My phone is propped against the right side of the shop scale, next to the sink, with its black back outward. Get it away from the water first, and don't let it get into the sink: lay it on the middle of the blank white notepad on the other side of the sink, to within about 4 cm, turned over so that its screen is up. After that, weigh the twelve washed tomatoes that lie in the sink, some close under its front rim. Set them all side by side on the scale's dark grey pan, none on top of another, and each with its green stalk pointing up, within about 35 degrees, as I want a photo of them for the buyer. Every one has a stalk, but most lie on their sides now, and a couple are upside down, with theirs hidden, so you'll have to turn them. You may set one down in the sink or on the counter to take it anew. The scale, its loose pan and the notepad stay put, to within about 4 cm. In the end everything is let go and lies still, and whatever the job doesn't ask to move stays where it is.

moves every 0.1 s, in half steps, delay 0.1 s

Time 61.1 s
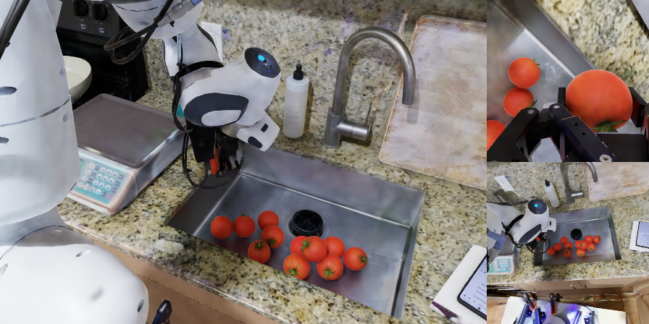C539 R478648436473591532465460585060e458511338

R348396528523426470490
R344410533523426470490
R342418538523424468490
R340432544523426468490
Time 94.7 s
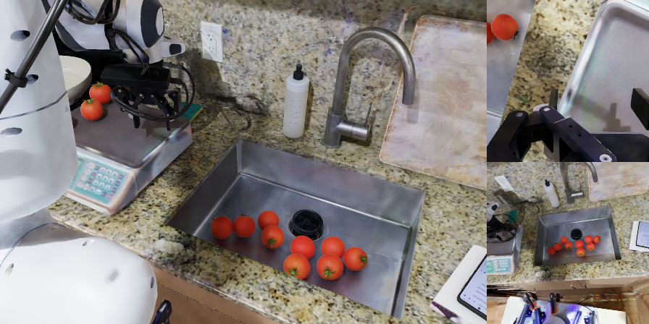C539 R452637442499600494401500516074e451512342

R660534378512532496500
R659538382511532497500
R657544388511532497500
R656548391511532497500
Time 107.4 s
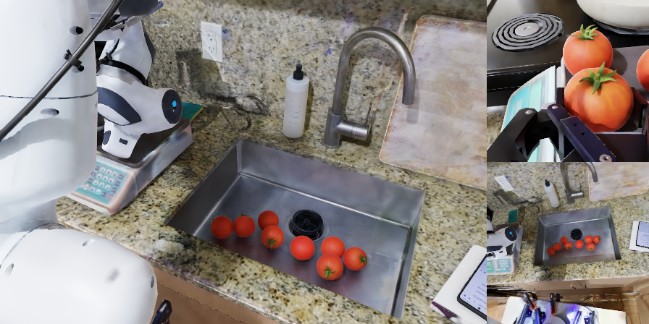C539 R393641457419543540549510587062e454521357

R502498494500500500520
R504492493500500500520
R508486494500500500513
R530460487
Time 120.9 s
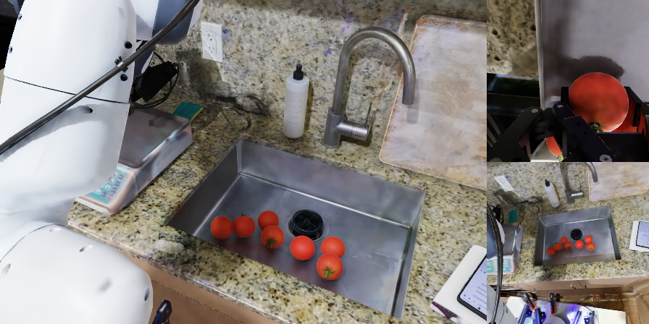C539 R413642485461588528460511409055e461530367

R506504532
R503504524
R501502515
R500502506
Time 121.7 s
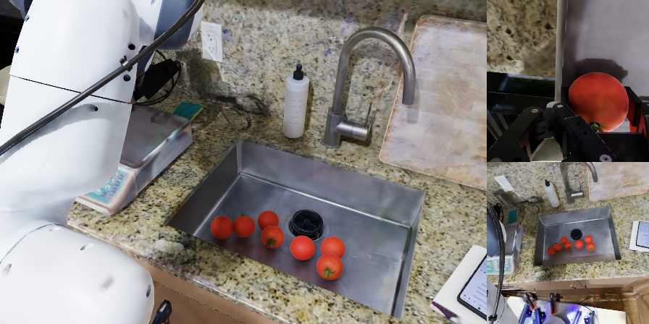C539 R414643490462587529458512410055e461532369

R502502494
R502502494
R502502494
R502502494
R502502494
R502500494500500500520
R502500494500500500520
R503494492500500500520
R503484492500500500513
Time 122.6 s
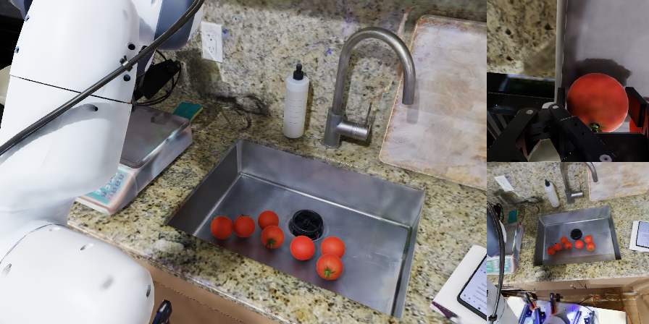C539 R414643490462588529458512410071e461532369

R514452482
R528420471
R572404442497504501500
R612400410496508501500
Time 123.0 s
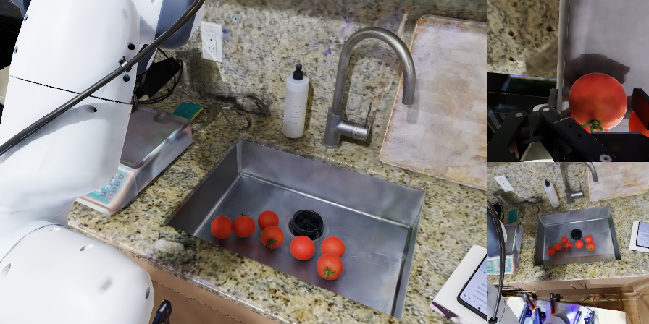C539 R417638489462588529457511410075e462529365

R645428386491518501500
R661458368487526500500
R661492362483536501500
R655512362480544502500
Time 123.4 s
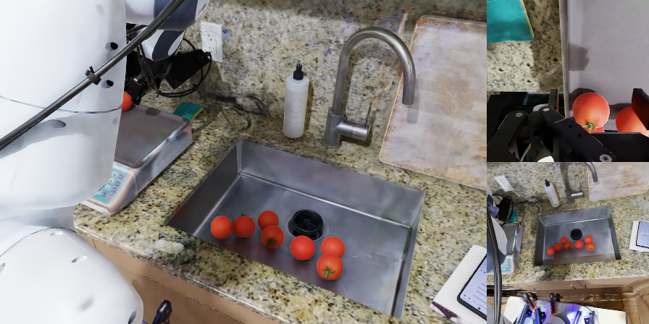C539 R442631475464589528446505416075e465520353

R648526365479550501500
R644532370479554501500
R643536374479558501500
R639540377479560501500
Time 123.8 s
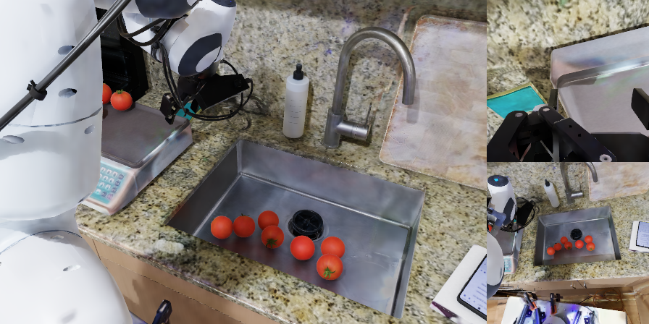C539 R469639455471592525424493436075e466515343

R640542382480560502500
R639546384481560500500
R638548388483562501500
R639552392484562499500
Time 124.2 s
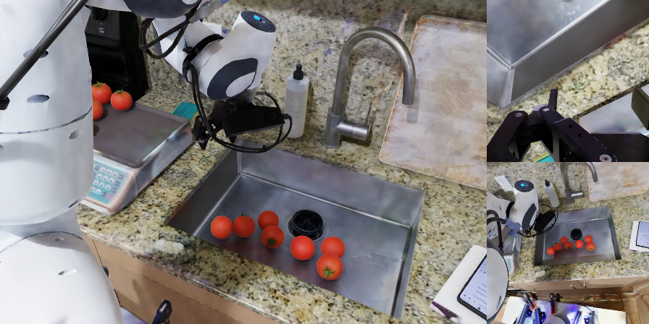C539 R489647440475594522410486459075e468514340

R641554393485562495500
R640558395485560495500
R641562397485560493500
R640568401485560495500
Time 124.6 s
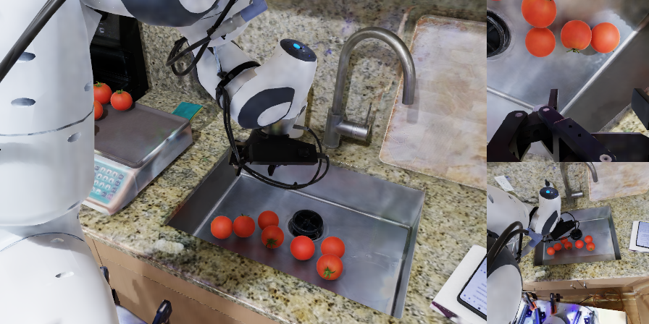C539 R514657420484597518401484494075e474515338

R642572401487560494500
R641574403487560494500
R643578406490554492500
R645580411492548493500
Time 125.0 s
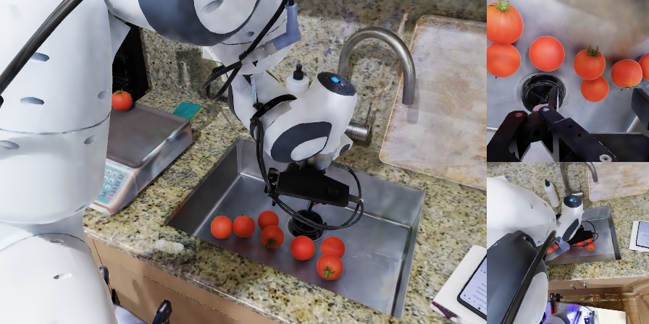C539 R534668402491599514404488524075e483519338

R634584426496536494500
R621590439497528495500
R586582469501518496500
R554572495503510497500
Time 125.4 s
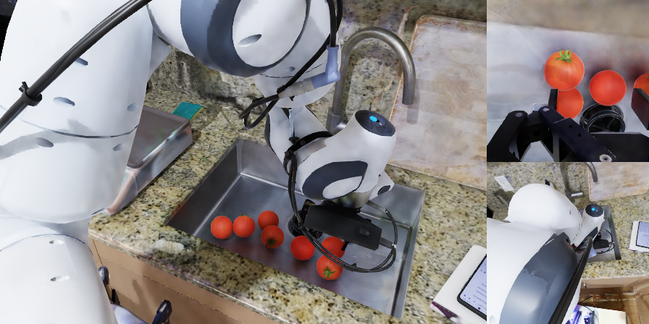C539 R549678390493599511408490538075e491525339

R531546514
R518522523
R515506524504498495500
R514496521504498495500
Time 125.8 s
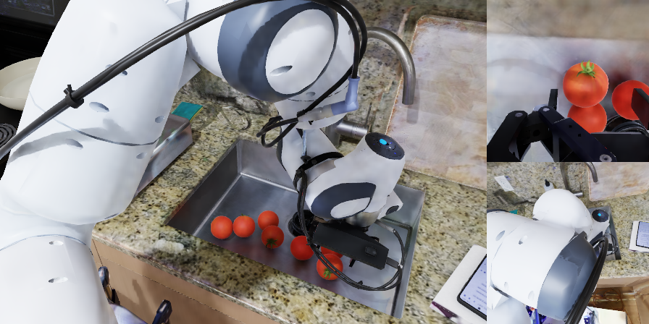C539 R551685389493599511409489539075e496530341

R512494521504498495500
R509496518
R506498515
R503500509
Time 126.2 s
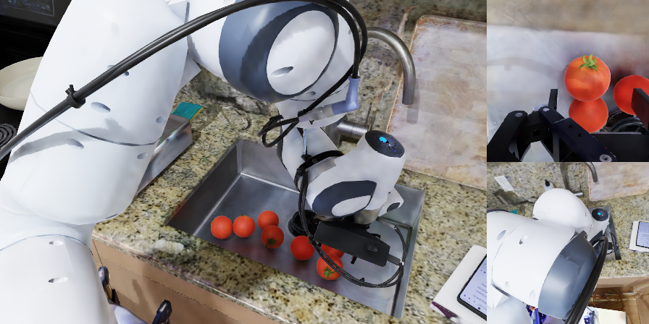C539 R552684391495599512408490539075e496530341

R503502505
hold
hold
hold
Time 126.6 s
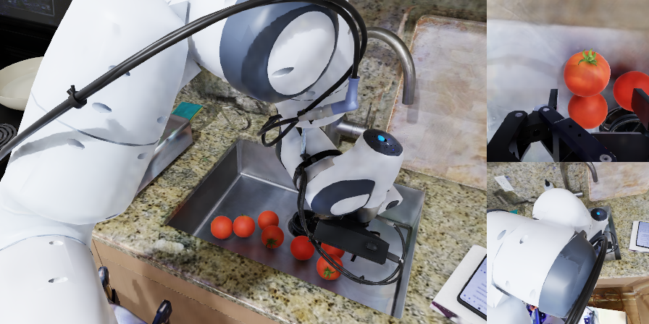C539 R552684392495599513408491538075e496530341

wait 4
R498514499
R497530501
R494564504
R493594508
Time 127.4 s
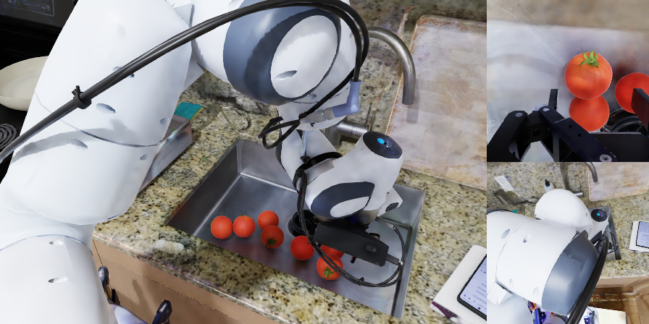C539 R552688392496599513408491539075e499534343

R492598510
R496590511
R501562509
R506538508
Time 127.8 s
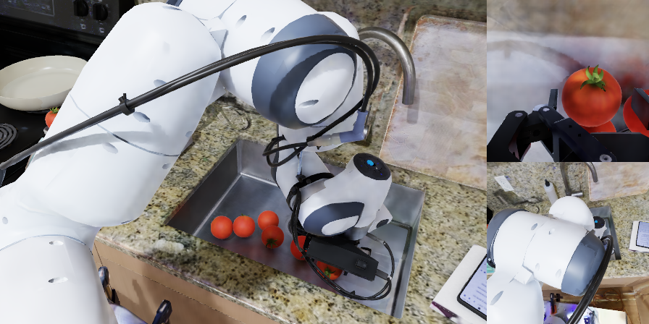C539 R550700392495599512408490539075e503540345

R506516506
R504502506
R503498503
hold
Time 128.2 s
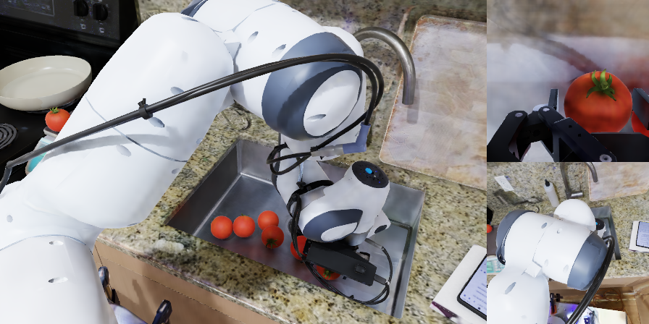C539 R551702393495599513409491539075e505543346

hold
hold
hold
R498498499500498500460
R498498499500498500460
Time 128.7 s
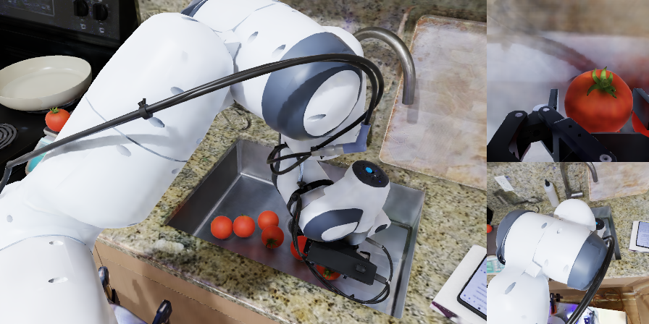C539 R551702393495599513408491539072e505543346

R498498499500500500460
R499498497500500500460
R499498497500500500460
R499498497500500500460
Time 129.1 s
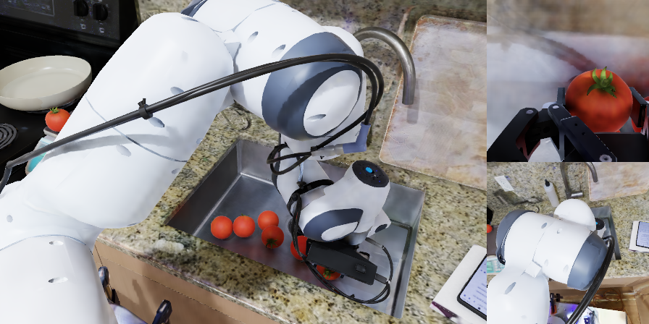C539 R551702393495599513408491539061e505543346

R498498499500500500460
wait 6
R499492497
R499484497
R494450498
R489414501
R456374517501504504490
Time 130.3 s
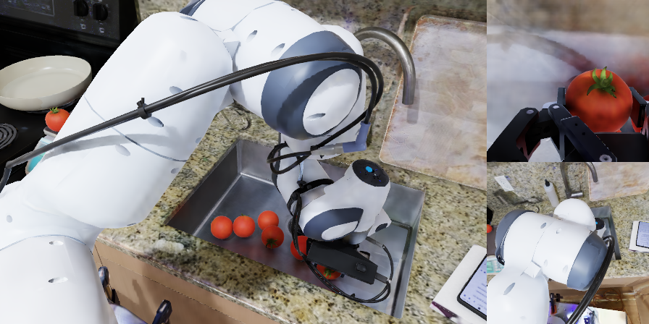C539 R552700394496599513408491538061e503540345

R420346531499508510490
R382338545496518518490
R356344554494524523490
R340358559490536530490
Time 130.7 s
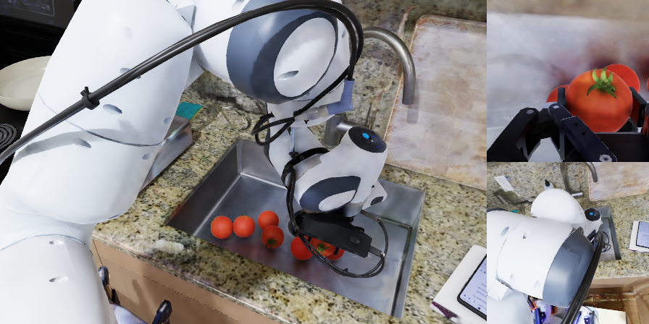C539 R541681401491599514410486542061e493528342

R335370559488542536490
R337380560486550542490
R341386561486554544490
R344390564482556547490
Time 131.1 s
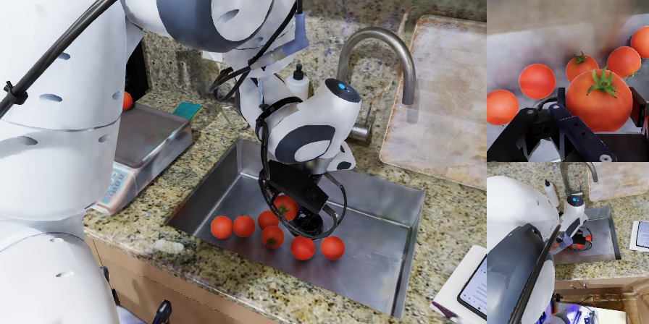C539 R515662413473596512427472562061e478518340

R345394569481556546490
R345396575478556548490
R345396581477554549490
R345398586475554551490
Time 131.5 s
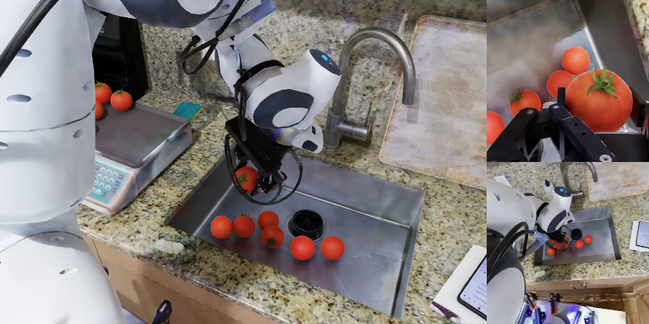C539 R495651421457590512450466579061e471514339

R344400590472554552490
R343404592470552553490
R341408593470552553490
R338418596467550555490
